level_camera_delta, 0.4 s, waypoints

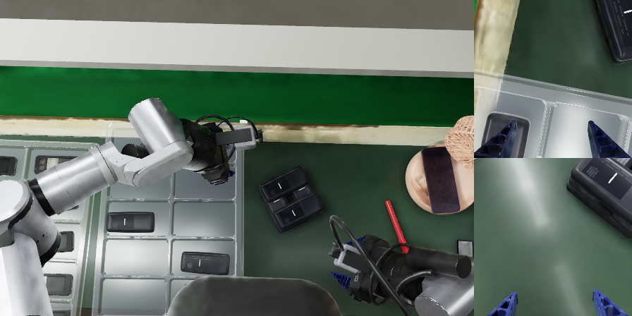R 213 1031 26, -52 83 20, 36 0 93, 57. L -15 1047 244, 44 89 8, 18 0 -98, 57. Camera 1125, 0 97 23, 100 0 0

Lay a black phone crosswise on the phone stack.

R405519475503484509501 L410535549500522509500
